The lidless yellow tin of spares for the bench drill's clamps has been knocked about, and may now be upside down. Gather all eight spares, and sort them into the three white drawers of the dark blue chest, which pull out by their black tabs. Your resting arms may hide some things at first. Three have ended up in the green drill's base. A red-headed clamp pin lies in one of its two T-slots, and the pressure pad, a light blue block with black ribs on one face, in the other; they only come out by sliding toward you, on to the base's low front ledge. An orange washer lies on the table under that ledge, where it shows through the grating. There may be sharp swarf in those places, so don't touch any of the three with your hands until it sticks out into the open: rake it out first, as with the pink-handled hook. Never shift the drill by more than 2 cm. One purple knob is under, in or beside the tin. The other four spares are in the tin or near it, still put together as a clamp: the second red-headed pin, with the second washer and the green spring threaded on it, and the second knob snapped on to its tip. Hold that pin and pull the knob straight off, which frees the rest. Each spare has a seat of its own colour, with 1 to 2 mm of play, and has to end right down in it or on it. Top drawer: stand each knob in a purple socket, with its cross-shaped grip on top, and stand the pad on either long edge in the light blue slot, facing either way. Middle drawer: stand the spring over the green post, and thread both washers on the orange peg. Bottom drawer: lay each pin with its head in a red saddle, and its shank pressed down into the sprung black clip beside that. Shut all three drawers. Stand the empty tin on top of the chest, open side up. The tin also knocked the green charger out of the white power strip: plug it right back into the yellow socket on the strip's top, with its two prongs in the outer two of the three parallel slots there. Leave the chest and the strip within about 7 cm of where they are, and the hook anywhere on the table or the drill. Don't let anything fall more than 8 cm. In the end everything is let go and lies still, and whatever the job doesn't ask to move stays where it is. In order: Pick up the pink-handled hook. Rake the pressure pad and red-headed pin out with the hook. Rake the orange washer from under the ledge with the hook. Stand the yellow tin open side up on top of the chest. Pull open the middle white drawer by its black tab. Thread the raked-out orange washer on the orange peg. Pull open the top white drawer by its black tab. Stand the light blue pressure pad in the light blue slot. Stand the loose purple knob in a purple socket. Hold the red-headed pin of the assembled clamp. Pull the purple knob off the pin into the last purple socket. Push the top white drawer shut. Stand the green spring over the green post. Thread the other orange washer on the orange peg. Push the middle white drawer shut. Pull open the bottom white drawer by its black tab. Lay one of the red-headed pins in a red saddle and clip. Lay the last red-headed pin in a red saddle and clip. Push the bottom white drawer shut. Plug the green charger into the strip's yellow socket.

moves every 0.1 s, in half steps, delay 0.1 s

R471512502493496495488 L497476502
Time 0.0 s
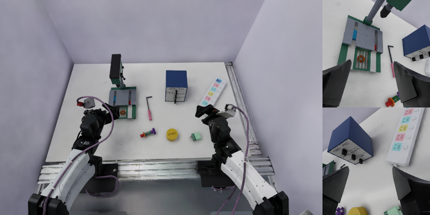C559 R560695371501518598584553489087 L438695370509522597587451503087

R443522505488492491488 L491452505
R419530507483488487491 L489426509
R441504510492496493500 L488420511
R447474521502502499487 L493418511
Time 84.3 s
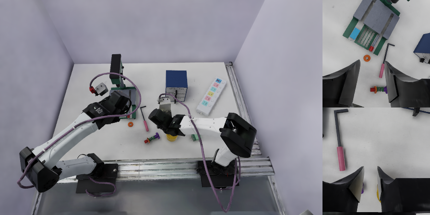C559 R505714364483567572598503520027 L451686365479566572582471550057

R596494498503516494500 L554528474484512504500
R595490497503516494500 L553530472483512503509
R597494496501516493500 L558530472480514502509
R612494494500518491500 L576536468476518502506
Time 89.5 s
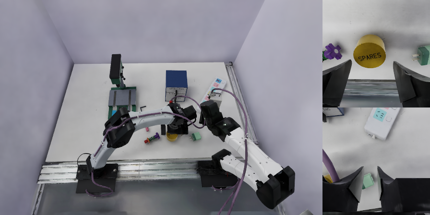C559 R560701363508567574599501489027 L520725346500597526600500501086

L492532509
L490534510
L488536511
L489536513
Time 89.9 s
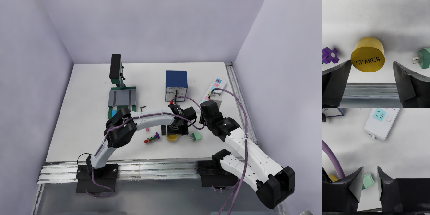C559 R560701363508567574599501489027 L521727346501596526600499500086

L488532511
L488526511
L486522508
L486518508
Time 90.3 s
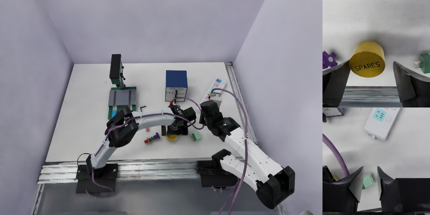C559 R560701363508567574599501489027 L521729347501596526600499500086

L485518506
L485518506
L485518506
L487514505
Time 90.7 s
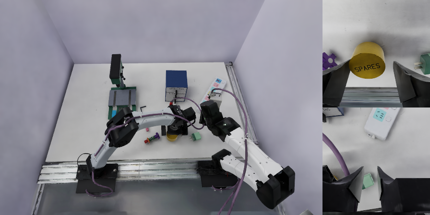C559 R560701363508567574599501489027 L520730347500597526600500501086

L495508503
hold
hold
hold
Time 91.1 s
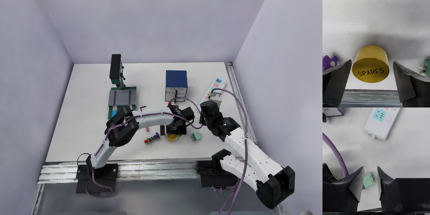C559 R560701363508567574599501489027 L519731348500597526600500502086

hold
hold
L499500498500500500460
L499500498500500500460
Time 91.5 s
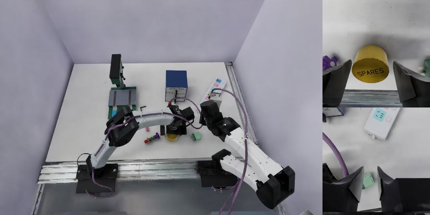C559 R560701363508567574599501489027 L519731348500597526600500502076

L499500498500500500460
L501498497500500500460
L501498497500500500460
L501498497500500500460
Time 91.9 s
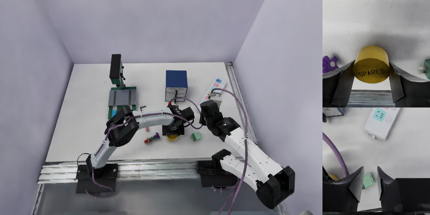C559 R560701363508567574599501489027 L519731348500597526600500502064

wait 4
L498474501
L498450501
L497426502501498497490
L499404507503498494490
R476478507494496513506 L490390519514498480490
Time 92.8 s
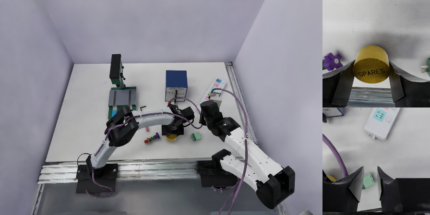C559 R560701363508567574599501489027 L518729347497597525600503502064

R451456512485492527506 L480380530524498470490
R428442516479486540510 L468380541535500460490
R419450512471484546506 L464392555540498454490
R440482495472486536505 L483424556535498464490
